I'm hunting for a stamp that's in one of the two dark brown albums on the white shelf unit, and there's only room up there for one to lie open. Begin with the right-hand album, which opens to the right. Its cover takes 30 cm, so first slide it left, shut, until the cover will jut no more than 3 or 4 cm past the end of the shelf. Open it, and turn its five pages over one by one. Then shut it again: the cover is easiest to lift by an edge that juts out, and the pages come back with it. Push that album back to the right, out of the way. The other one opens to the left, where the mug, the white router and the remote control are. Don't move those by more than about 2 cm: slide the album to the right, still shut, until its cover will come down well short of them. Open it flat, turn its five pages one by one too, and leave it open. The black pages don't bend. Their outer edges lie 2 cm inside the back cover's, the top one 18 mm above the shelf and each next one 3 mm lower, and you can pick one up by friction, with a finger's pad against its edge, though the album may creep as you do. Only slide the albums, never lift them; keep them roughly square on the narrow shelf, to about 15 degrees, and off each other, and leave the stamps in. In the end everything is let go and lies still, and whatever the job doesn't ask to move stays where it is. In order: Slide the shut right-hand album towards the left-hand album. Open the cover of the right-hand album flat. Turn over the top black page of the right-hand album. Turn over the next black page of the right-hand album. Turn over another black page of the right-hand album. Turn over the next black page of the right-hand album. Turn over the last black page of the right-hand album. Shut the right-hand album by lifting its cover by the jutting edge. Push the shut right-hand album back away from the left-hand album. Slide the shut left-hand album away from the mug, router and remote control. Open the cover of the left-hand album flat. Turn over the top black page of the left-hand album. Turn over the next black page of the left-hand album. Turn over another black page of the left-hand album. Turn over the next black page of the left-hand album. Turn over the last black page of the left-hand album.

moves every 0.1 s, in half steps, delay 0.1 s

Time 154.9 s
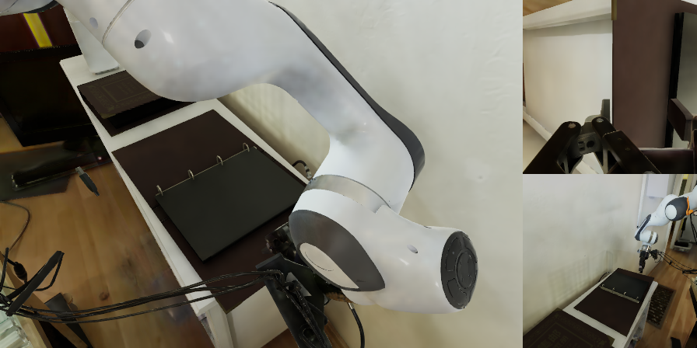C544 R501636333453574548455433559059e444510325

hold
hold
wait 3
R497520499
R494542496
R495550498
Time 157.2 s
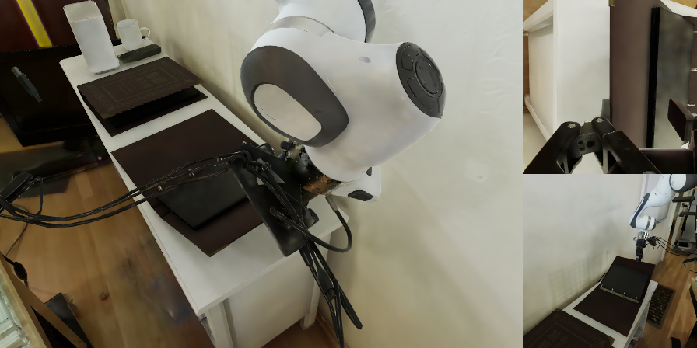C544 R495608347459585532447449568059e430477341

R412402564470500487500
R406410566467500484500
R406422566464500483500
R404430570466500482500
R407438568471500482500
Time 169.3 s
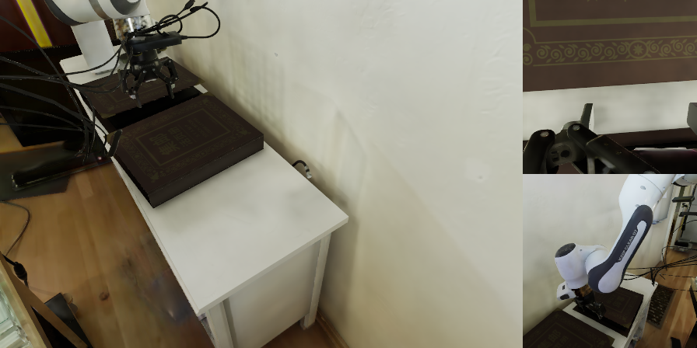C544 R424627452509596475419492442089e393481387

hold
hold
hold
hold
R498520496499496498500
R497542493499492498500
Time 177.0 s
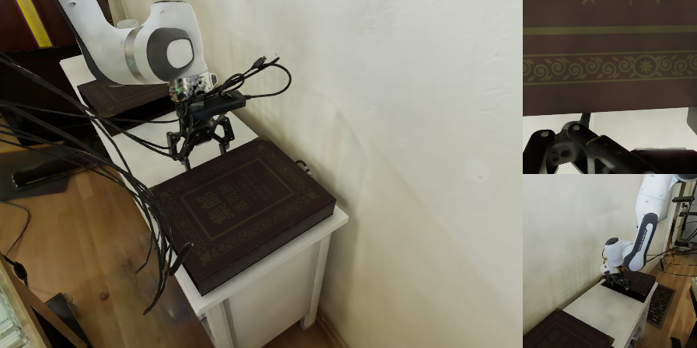C544 R465636397509596475417494445089e412476370

R452390560507498497500
R431412569510498498500
R418436568508498499500
R415454567508498499500
R432470544506500499500
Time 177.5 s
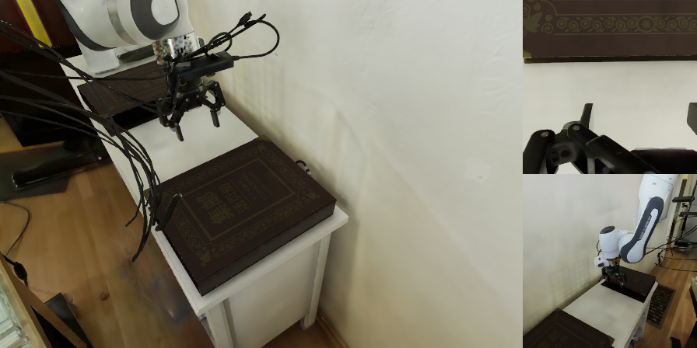C544 R460621410513597479418499443089e405467368

R436476545507500501500
R439478550507500501500
R435476561506500499500
R443478550
R442478558506500499500
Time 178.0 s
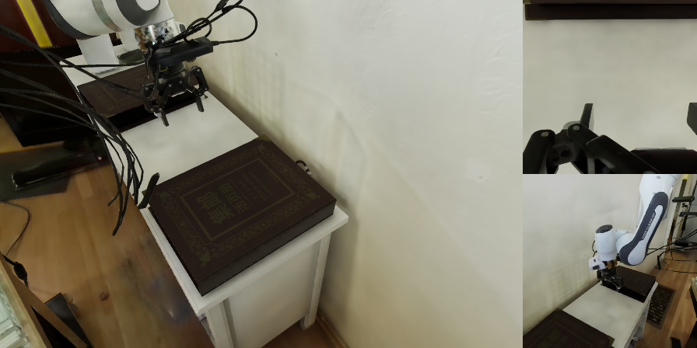C544 R450618421515597482418502442089e400465370

R442480562506500499500
R439482570508500499500
R448484557506500499500
R447488560506500499500
R444492563506500499500
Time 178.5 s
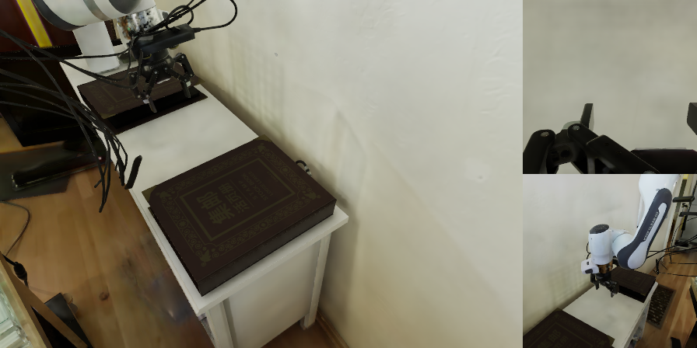C544 R441616433517598486419506442089e395465373

R441496571508498499500
R449500559
R448504561506498498493
R448506566506500498493
R445508574506500498495
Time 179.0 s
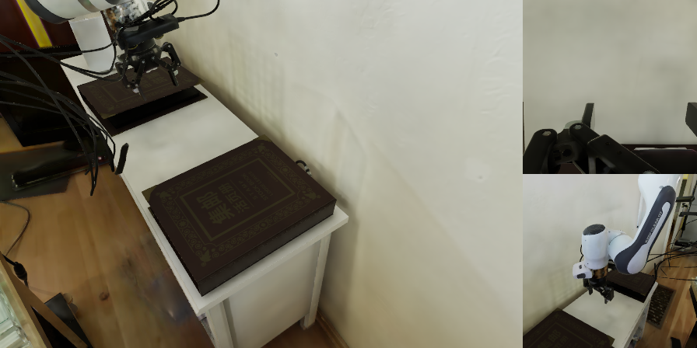C544 R432614445519598491420510441084e391465376

R454508561
R451508564504498498500
R451508569504498498500
R446508577506498498500
R455508563
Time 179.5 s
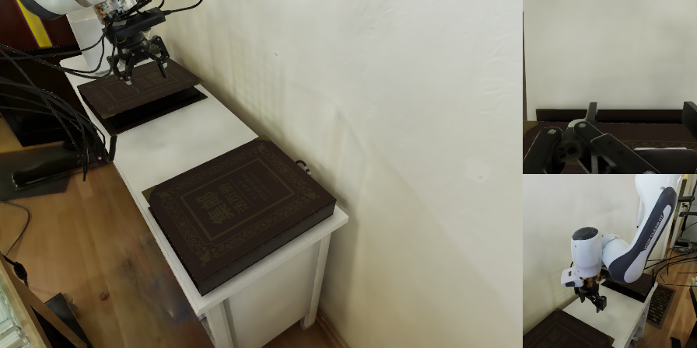C544 R423614457521598494421514441081e387468381

R452508566504498498493
R451508569506498498493
R446508577506498498495
R455510563
R451510564504498498500
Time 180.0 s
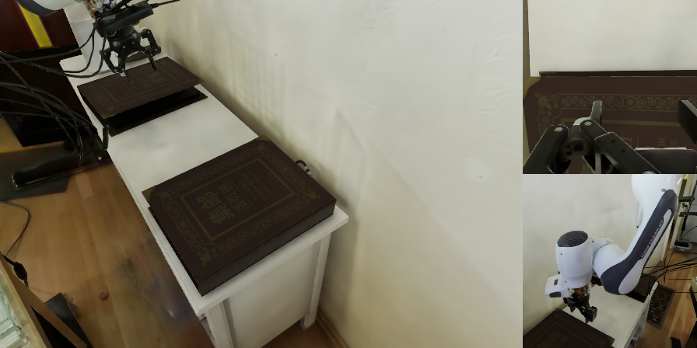C544 R415614470523597498422517440074e383472386

R451510569506498498500
R446510577506498498500
R455510563
R452510566504498498493
R450510571506498498493
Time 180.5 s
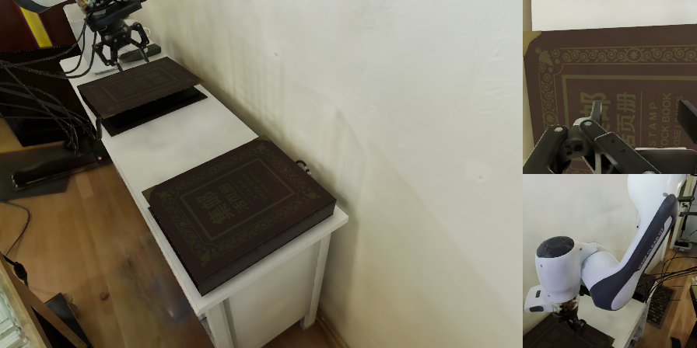C544 R406614482525597501423521440074e378477390

R445510580506498498495
R454512565
R450512567506498498500
R450514571506498498500
R447512579506496498500
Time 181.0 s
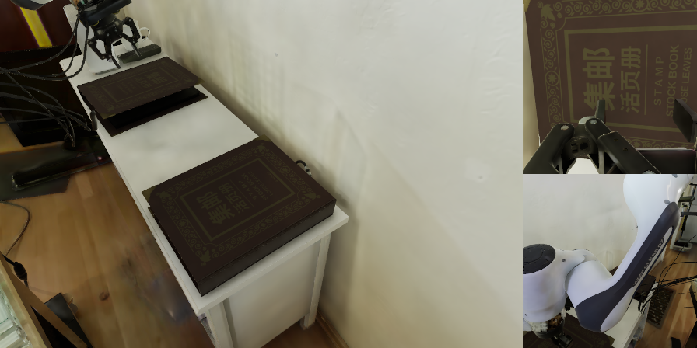C544 R398614494527596505424524440067e374484394

R454512565506498498500
R451512569506498498492
R451514573507498497492
R449514579507496497494
R444514583509496496500
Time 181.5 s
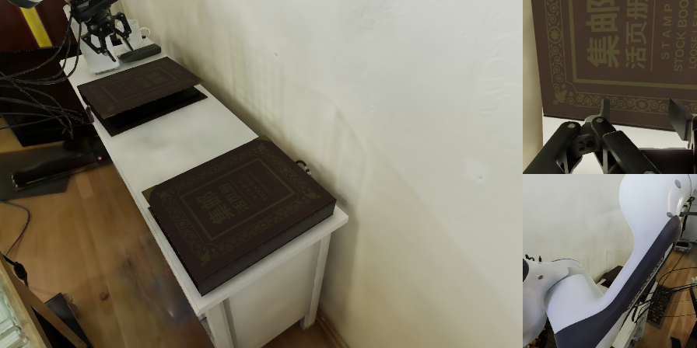C544 R389614506529595509425528440059e369492398

R446516582510496493500
R458516564508496494500
R468516553508496494492
R478514544510496493492
R488524533508496494494
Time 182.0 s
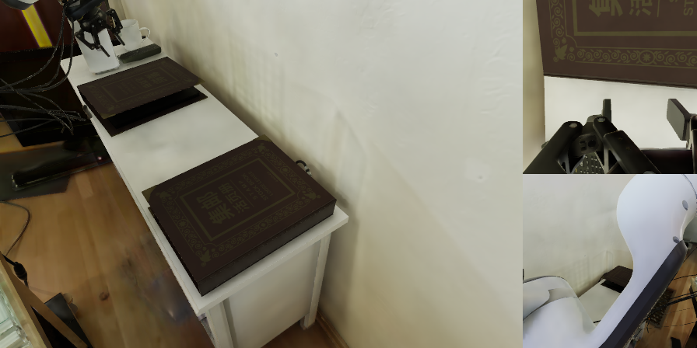C544 R380615517531594514427533440054e365501401

R494532522506498493500
R496538517505498496500
R497536514
R497532512
R497528512
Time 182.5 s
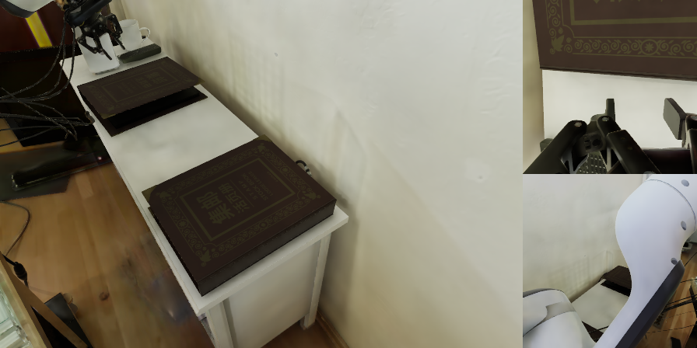C544 R379619520532593516427535441051e363507402

R497526512
R496526511
R496522511
R495518509
R495512509
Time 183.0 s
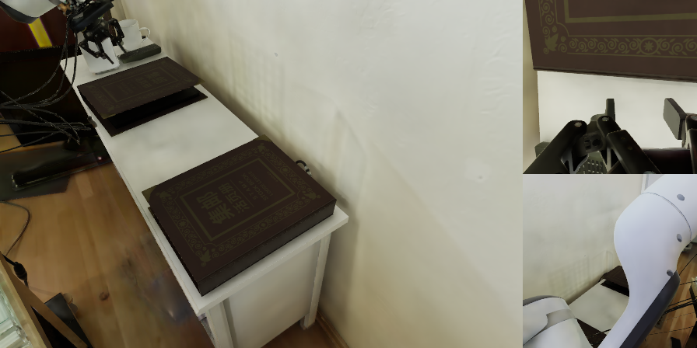C544 R379622520532593516427535441051e363511403

R495508509
R497506508
R496506506
R496508506
R498506505
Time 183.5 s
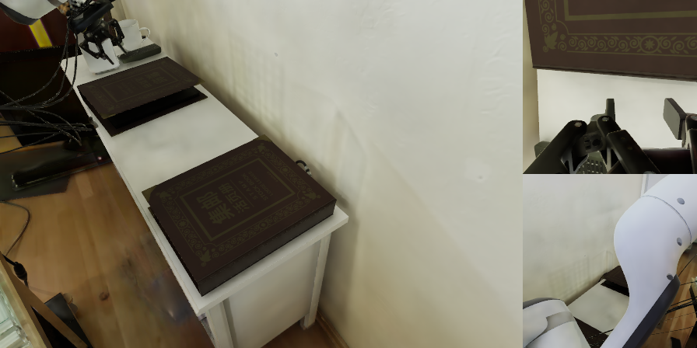C544 R379623521533593516428536441051e363512403

R498504505
hold
hold
hold
hold
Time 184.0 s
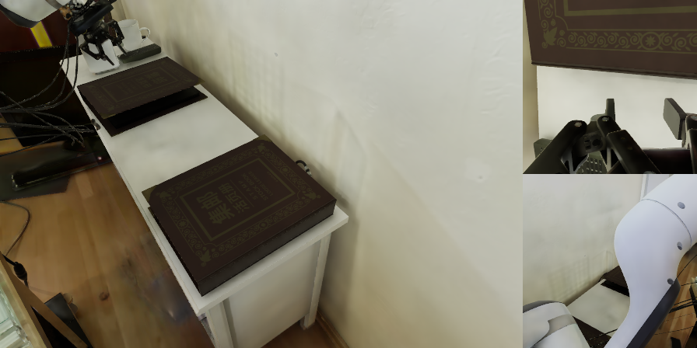C544 R379624521533593518428537441051e363513403

hold
R502524499501500497500
R504546498503498497500
R504562498505498496495
R504570498507498495495
R502564499505500496500
R503554501
R504532500
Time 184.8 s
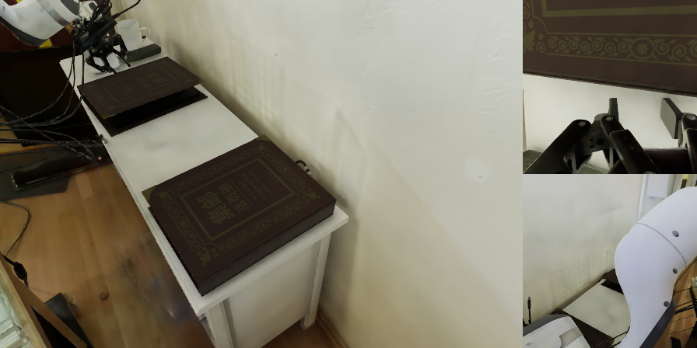C544 R379635520535591520430540441046e362519403

R508514499
R511502495
R513496490
R513496484
R512498477
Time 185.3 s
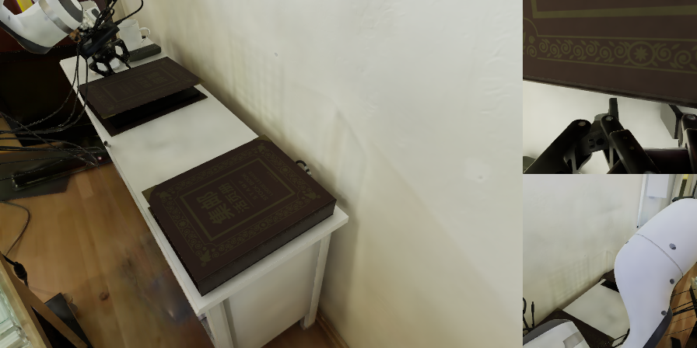C544 R381638520536591522430542442046e362522403

R513496470495502504500
R516496467492502506500
R522494460491504508500
R526498454487504510500
R539502438482504514500
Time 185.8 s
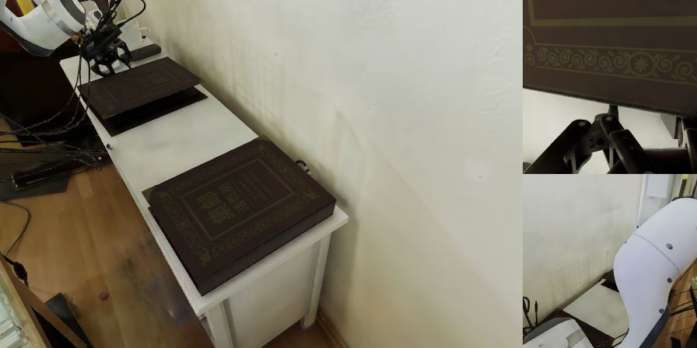C544 R382639519535591522430541442046e363521403

R546504424478504516500
R553504410475504517500
R555504400471506519500
R555506394469506520500
R552506388467506520500
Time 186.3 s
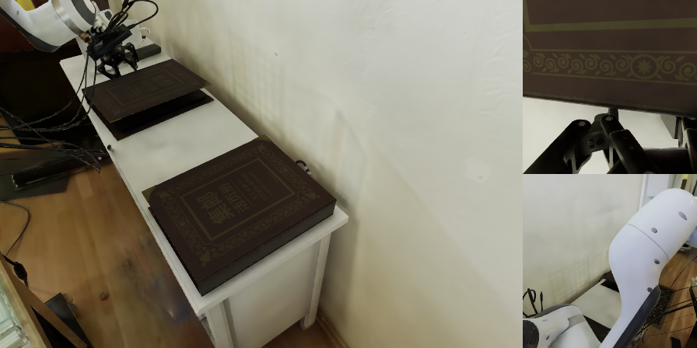C544 R389639513529594516425533442046e369516403

R547502386467506520500
R544502385467506520500
R540500385467506520500
R536496387467506520500
R534492387468506522500
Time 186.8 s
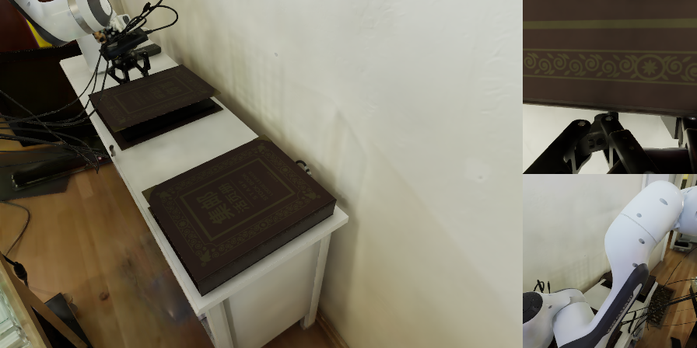C544 R398641502521598505421520442046e378511401

R533490388468506522500
R533494388468506522500
R532494391470506522500
R530492393471504523500
R530490393473504523500
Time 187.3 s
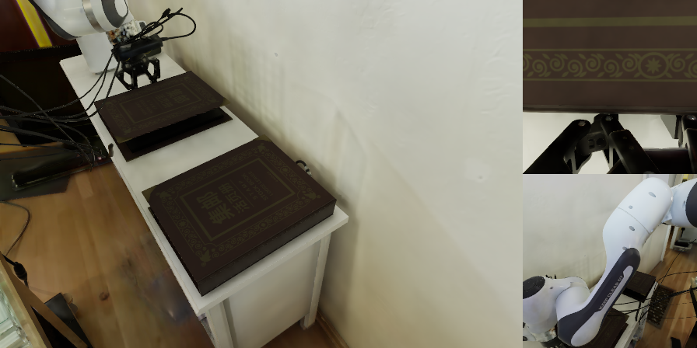C544 R406641490512599492418506444046e385508399

R530488393477502518500
R530490393482500514500
R529492394485500511500
R529490394487498510500
R530490398491498508500
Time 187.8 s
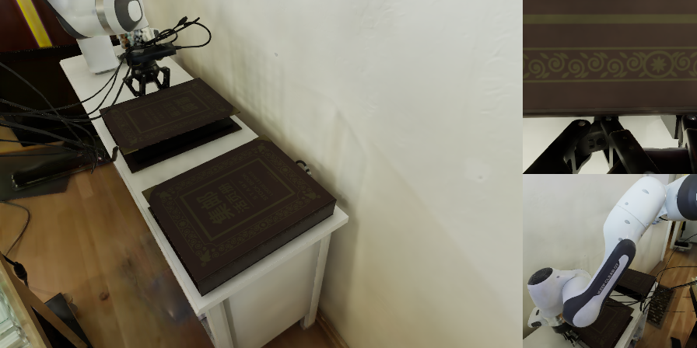C544 R414643479506599485416497445046e392505396

R530490402492498508500
R526488413492498506500
R521492417492498506500
R518496425493496505500
R516494430493496505500
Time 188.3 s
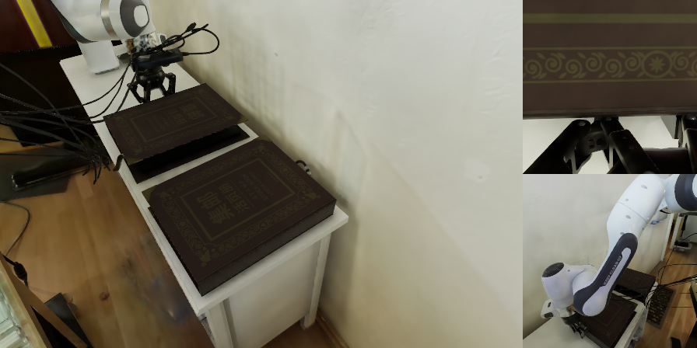C544 R419643470505599484416495446046e395500394

R513494438493496503500
R514492437493496503500
R515492439493496503500
R515488439493496503500
R517492438493496503500
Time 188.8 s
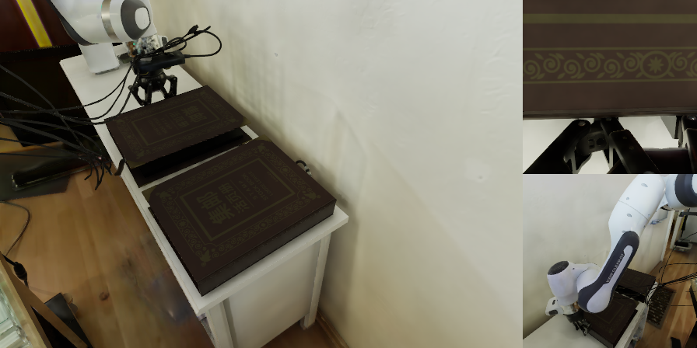C544 R421643467504599484416495446046e396498393

R516492441493496503500
R514492446494496502500
R510492452494496502500
R509492455494496502500
R508490457493496503500
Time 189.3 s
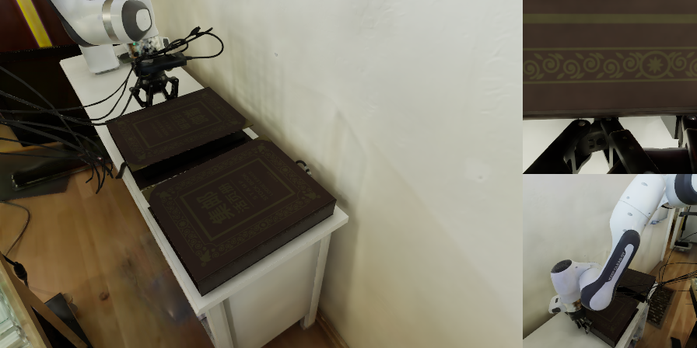C544 R422643465504599484416495446046e397497392

R500500500500500500500
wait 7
R494460507
R489422515
R489400509500512504500
R486388493498524510500
R484394463496536515500
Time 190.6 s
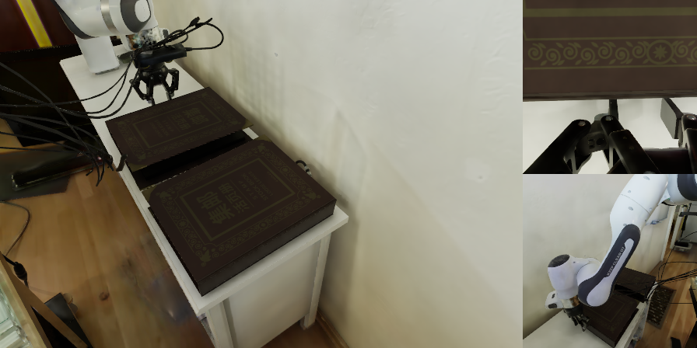C544 R423636468505599487415497448046e397493391

R484406437495544519500
R486424417497548523500
R488434405498550525500
R489446403498550525500
R488454407499550524500
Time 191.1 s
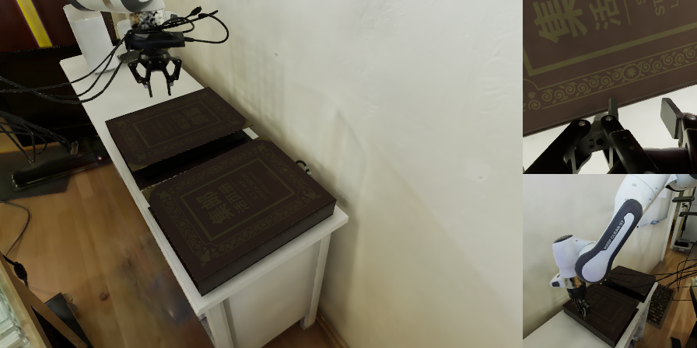C544 R425624461493599487404489473046e400483384

R491462408501550522500
R495466411502550521500
R500468409502550521500
R504466407502550521500
R509466405504550520506
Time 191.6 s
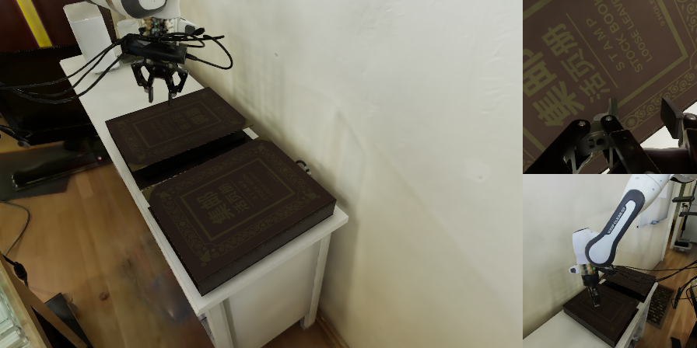C544 R430621446478597491403478505046e406475375

R509466405504550520506
R499468431504536515500
R499470431504536514500
R499470433506538515500
R493472449505530511500
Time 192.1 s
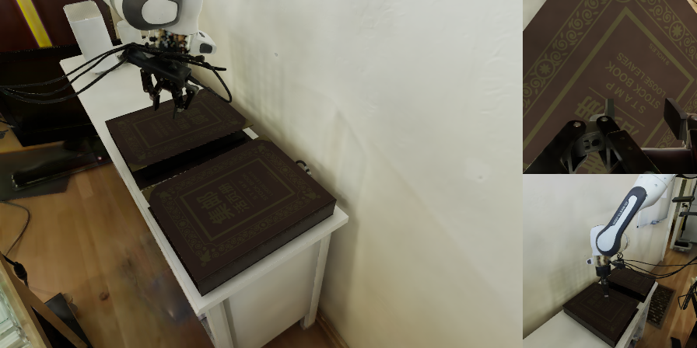C544 R436620431468595500410469532052e412470366

R501472441506532513500
R505472435506536515500
R509472431505544517500
R514472426505546517500
R512472432507546517505
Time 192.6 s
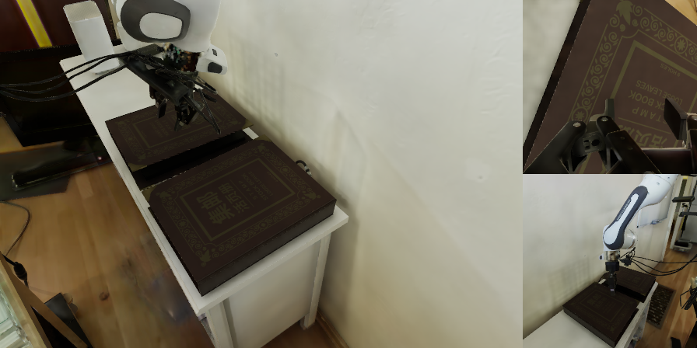C544 R441619419462592509424463553052e415468358

R509472440507546517505
R502472454507546517505
R498474464507544517500
R491486478506530513500
R485496491506516508500
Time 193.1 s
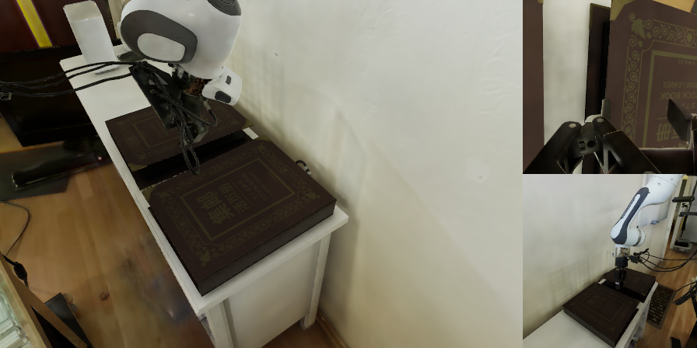C544 R447619407458588523447456572058e419466350

R481502502504506505500
R480506509504502505500
R482510510
R486512508
R489514509505502502500
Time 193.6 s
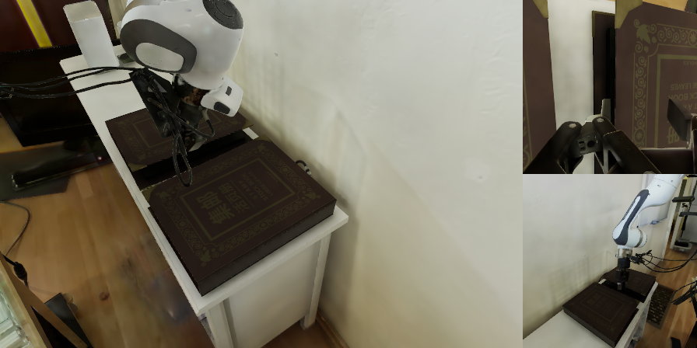C544 R447621405457587524451455575058e420467348

R491514510507502501500
R494508511507502501500
R495502513507500501500
R495496513507500501500
R496492515507498501500
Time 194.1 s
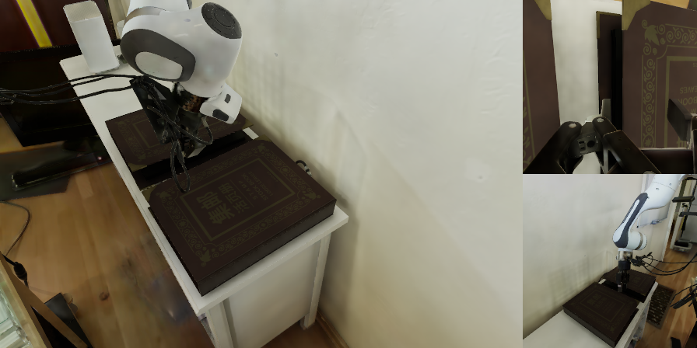C544 R446624404458587524452456576058e421469349

R495492513507498501500
R493492514507498501500
R492492512507500501500
R494494507
R496496502
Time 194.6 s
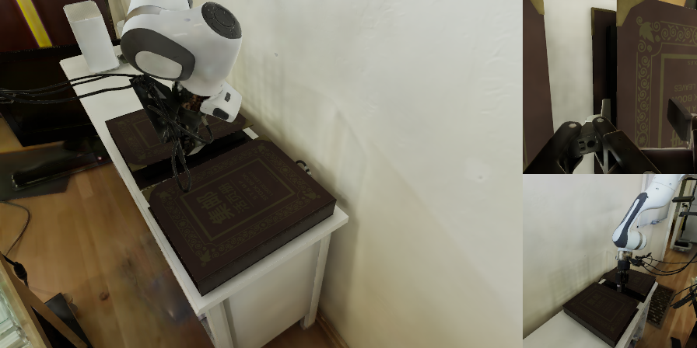C544 R446623406457587526452454574058e422469349

R497498497
R497500497
R495500498
R495500498
hold
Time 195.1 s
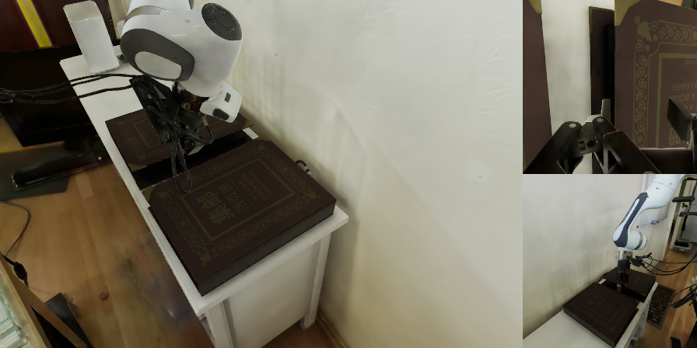C544 R446623406457586527452453574058e422469348

hold
hold
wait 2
R502518499
R503540501
R502546504
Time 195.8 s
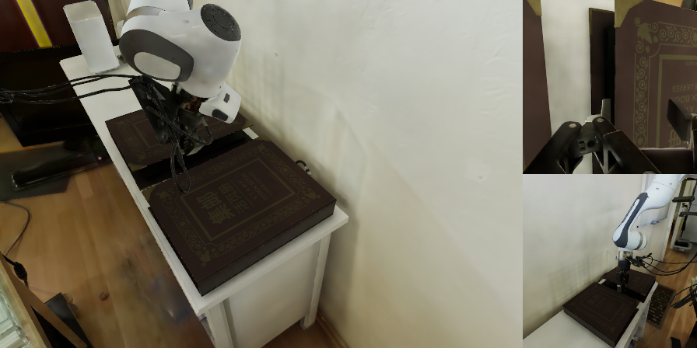C544 R446623406457586527452453574058e422469348

R501546506
R491534530
R482522554
R481484556
R483454551
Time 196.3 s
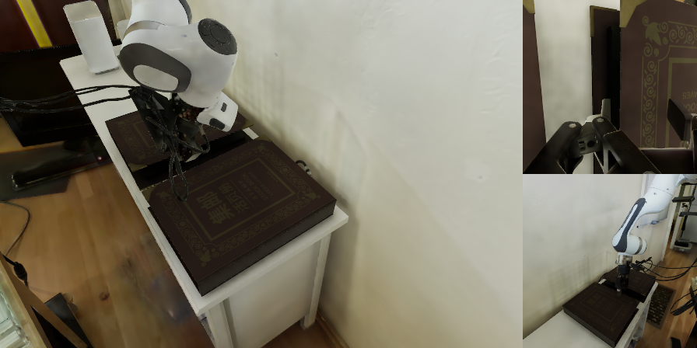C544 R443628408457586527452452574058e424472349

R485412546
R479374548496502500500
R464344559493500499500
R463372546494500501500
R456370549491498499500
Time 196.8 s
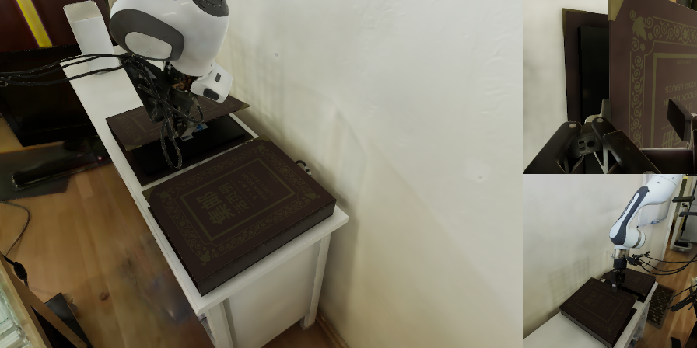C544 R442615416459587528451453574058e417465350

R444378557484498498500
R434374570480498498500
R423380583477500492500
R416386593475500487500
R418408583477500486500
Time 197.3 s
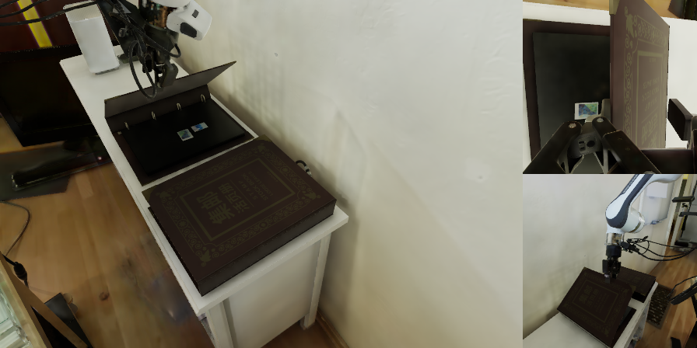C544 R433593430463590522450460577058e401453351

R427428573478502485500
R439444561481502486500
R460464539485502489500
R463474542484502487500
R461480547482502484500
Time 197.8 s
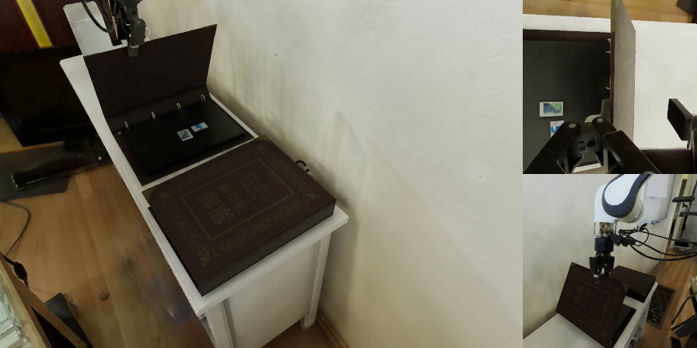C544 R419581445471595515447472580058e390449353

R454480561481502480500
R462484553484502483500
R462490558483500481500
R464496559482500479500
R461500567479500476500
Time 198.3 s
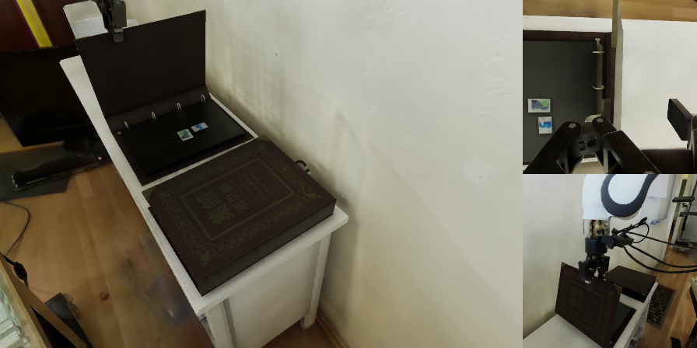C544 R410578455482598508444483581058e385449357

R469502555481500482500
R465508556481498476500
R465514556478496470500
R469516550478496470500
R463528555477496466500
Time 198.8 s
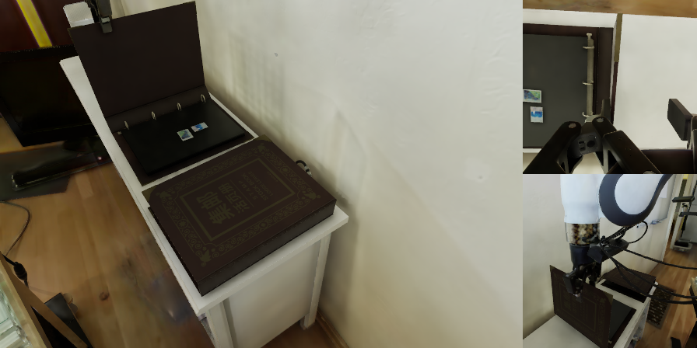C544 R400578465495600500440497580058e381452364

R465538556477494462500
R476540550479496466500
R474544557484494468500
R476546560488494472500
R477548564490492472500
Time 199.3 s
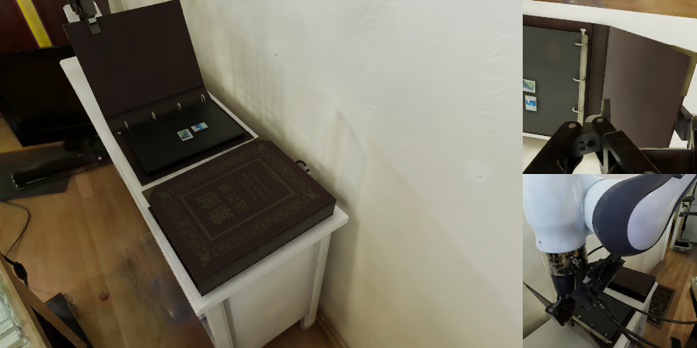C544 R388584474512599492436514575058e376459375

R488538549492494477500
R489542550494494476500
R487546551494494476500
R481552558495492474500
R487546547494494476500
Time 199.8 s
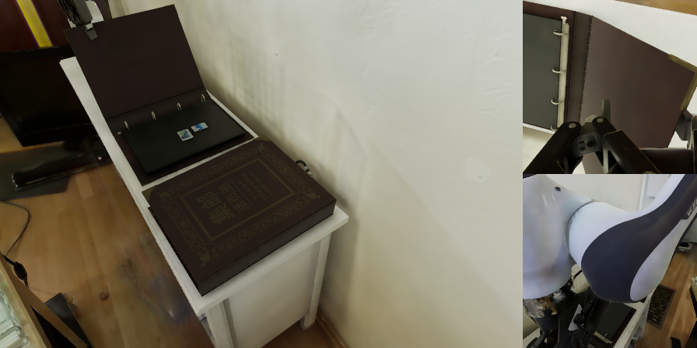C544 R380591483521598493432520570058e371467384

R486554548496494476507
R488560549496494476507
R485568552498494475500
R493556544499496477500
R494562542499496477500
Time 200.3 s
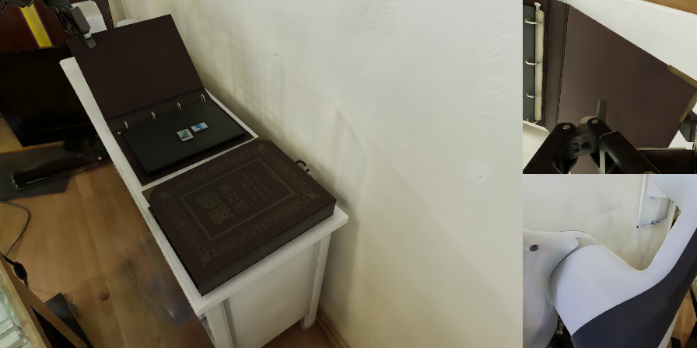C544 R373602492529596495429525566065e366478392

R496568541501494476500
R496578541501494476500
R501566532501496478500
R504574529502498480505
R510580528505498481505
